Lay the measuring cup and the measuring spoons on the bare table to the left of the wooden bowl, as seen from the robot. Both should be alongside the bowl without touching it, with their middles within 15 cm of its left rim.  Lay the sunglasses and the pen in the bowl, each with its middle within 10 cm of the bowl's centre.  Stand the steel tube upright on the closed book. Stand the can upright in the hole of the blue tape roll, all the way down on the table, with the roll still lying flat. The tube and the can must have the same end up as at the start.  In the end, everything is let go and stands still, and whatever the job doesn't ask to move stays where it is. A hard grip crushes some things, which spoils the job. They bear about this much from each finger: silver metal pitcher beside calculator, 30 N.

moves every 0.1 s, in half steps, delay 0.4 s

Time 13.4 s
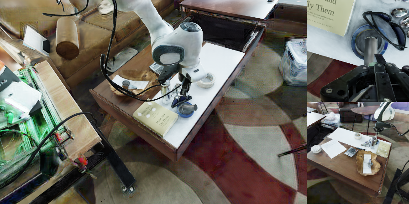C552 R523656377499600500537500593001e443507366

R562580483506506509529
R538600495503504503521
R520610505502502501513
R511608512
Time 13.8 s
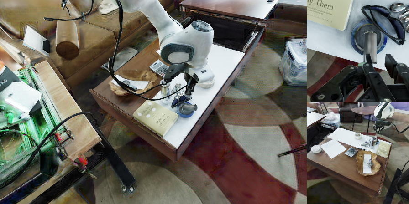C552 R527654375494600502539500592028e444509363

R509600512
R513582509
R514568507
R515550502
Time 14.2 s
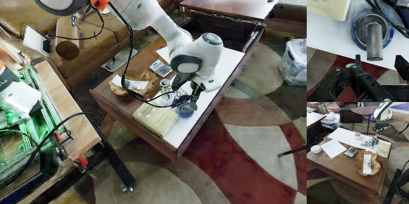C552 R532665372491600503540500592058e445525359

R514538499
R512526497
R511518495
R509514496500504502460
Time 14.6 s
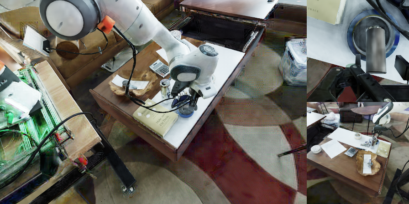C552 R531675374491600504539500592058e443538358

R507512496500504502460
R505512495500504502460
R504514493498504500460
R507510496500504498463
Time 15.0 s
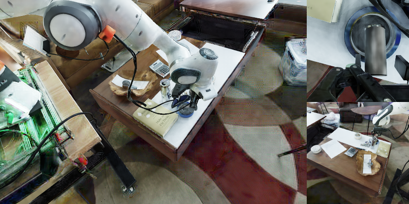C552 R532678374491600505539499592057e442543357

R512506497499502496466
R512506497499502496466
R512506497499502496466
R512506497
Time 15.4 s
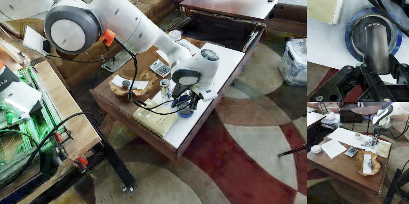C552 R532679374489599505540500591034e442545356

R512506497
R512506497
R512506497
R510494498
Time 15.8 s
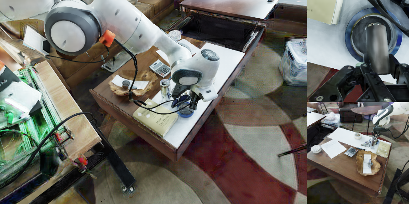C552 R532679374489599505541500591034e442545356

R510482498
R510456498
R510430498
R510404498
R507380504
R504396507
R496422509
R492450508
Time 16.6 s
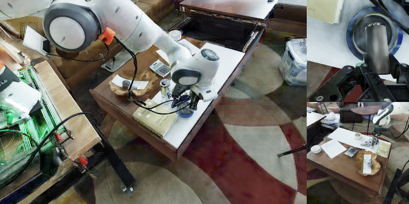C552 R532677373490599505542500591034e443542356

R491468506
R498476507499494496490
R504474507501494496490
R501476506e503470497
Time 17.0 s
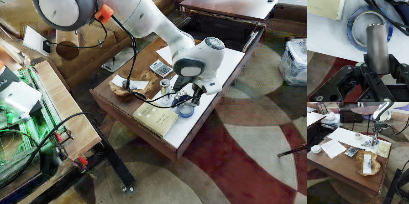C552 R534667373490599505544500590034e445530358

R499482502
R495492497
R494500493
R498506492
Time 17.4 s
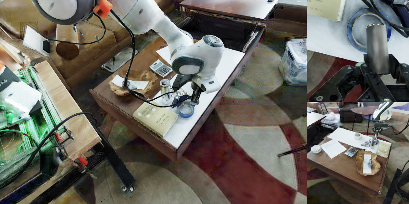C552 R534665374491599505542499591034e445527358

R500508494
R503506497
R504504501
R505504503
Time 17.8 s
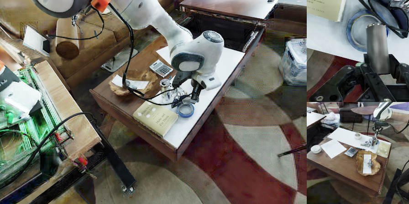C552 R533662374491599505541499591034e446524358

R505504503
R505504503
R504504501
R504504501
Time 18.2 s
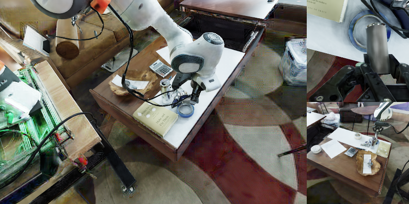C552 R532663373491599505541499591034e446524358

R504504501
R504504501
R504504501
R504504501
R504504501
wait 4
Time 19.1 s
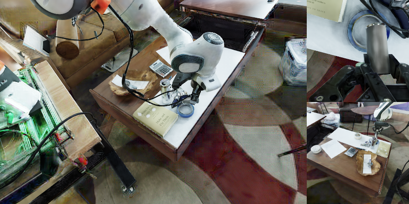C552 R533663374491599505541499591034e446524358

hold
hold
R492478494494502491490
R487460491487504483490
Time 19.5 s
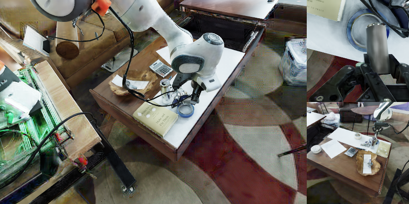C552 R533663374491599505541499591034e446525358

R457454478480506470490
R422450468475508465490
R390454457472510462490
R369458446472512462490
R387460452479510472490
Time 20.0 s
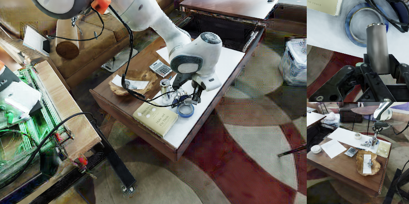C552 R536663374498600503542498591034e445523360

R387460450481510472490
R390458449480512468490
R414458453483512473490
R406462455480512470490
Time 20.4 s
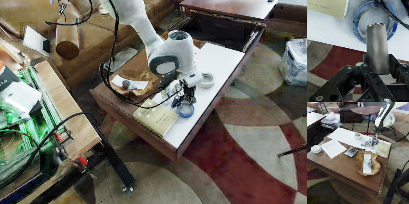C552 R528662371519598491543500590034e441513371

R405464460479512464490
R426468461482510469490
R419472463479510466490
R415472464478510460490
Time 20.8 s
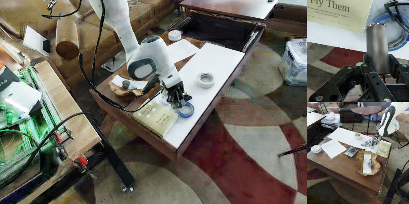C552 R516660368532593482546501589034e434511384

R437470462481508466490
R431470470478508460490
R428468475475508457490
R450464473479506464490
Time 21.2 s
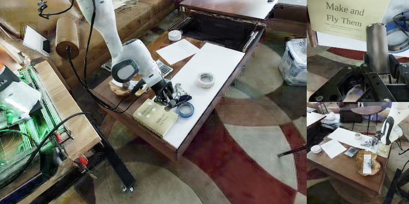C552 R504659367544586474550501587034e422516398

R448472480478504462490
R455476476478506462490
R464476472481508464490
R485482479486502468490
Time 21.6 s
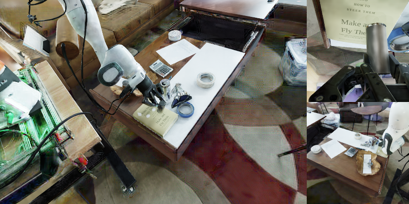C552 R493660367555576465554501584034e401528411

R502486475489500474490e421548482
R509486454491504482490
R516482447493508487490
R515480451496508491490
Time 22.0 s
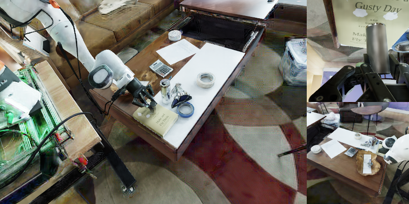C552 R482662369562566458555501583034e371544415

R511484454496508493490
R507490455497508495490
R508496457497508497490
R506496457497508497490
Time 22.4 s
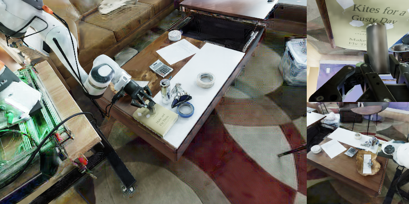C552 R481665370567561458553500585034e362550413

R506498457498508499490
R506500457498508499490
R506500457498510499490
R506500457498510500490
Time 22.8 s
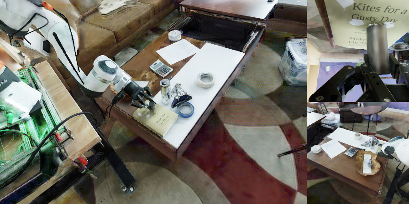C552 R482665370569559458553499585034e363549413

R506500459498510500535
R504500460498508500535
R505500462498508500535
R505498470498506500528
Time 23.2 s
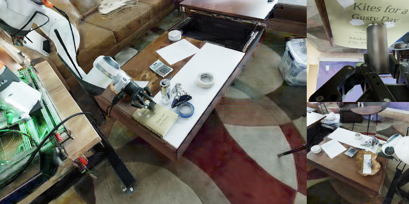C552 R482665370570558458553498585034e365548414

R505492488500504500519
R503490503500500498511
R499490513
R495492514
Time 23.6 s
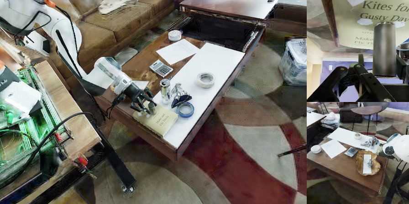C552 R482666365568558455555499583054e367548414

R495492512
R496492507
R497494503
R496494499
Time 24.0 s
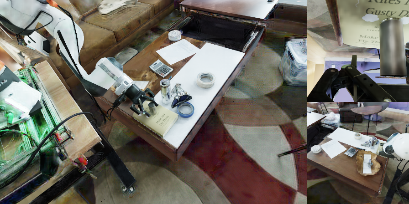C552 R483666363567558454557500583069e369548414

R497494497
R497496497
R497496497
R497498495
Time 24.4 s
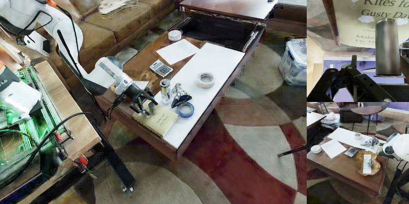C552 R483665365568558455556499583069e368548414

R497498497
hold
hold
hold
hold
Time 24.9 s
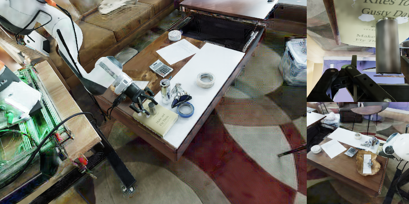C552 R483665365568557455556499583069e368547414

hold
R487494516504498509500
R473486531508498515500
R458480554512496524500
R447472569515494529500
R442468574516492533500
R440470575517492535500
